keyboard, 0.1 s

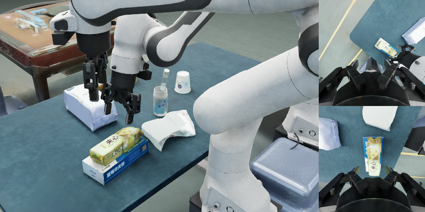R -131 594 913, -17 97 -19, 78 1 -63, 85. L -149 404 748, 0 100 0, 7 0 100, 85. Camera 758, 0 52 86, 100 0 0

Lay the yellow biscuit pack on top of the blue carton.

-
